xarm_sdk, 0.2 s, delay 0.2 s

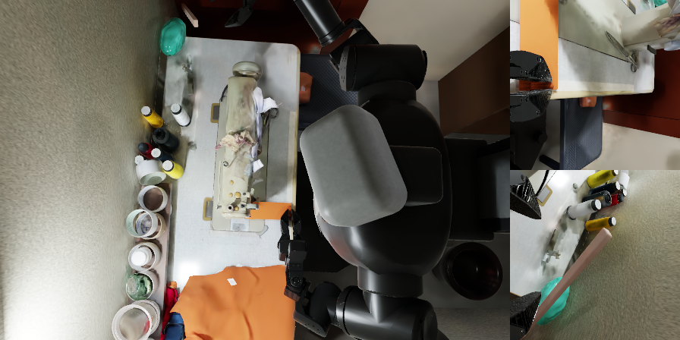R 381 -540 222, 70 43 -57, 51 -86 -1, 92. L 120 35 22, 2 -87 -50, -100 -1 -1, 8. Camera 236 76 1113, 1 -16 -99, -100 -5 0
right.set_servo_cartesian([380.9, -540.2, 221.7, -178.6, -55.6, 29.7])
right.set_gripper_position(850)
left.set_servo_cartesian([120.1, 35.3, 21.6, -179.3, -60.1, -89.8])
left.set_gripper_position(72)

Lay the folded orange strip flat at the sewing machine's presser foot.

left.set_servo_cartesian([120.2, 35.7, 21.0, -180.1, -60.0, -89.1])
left.set_gripper_position(200)
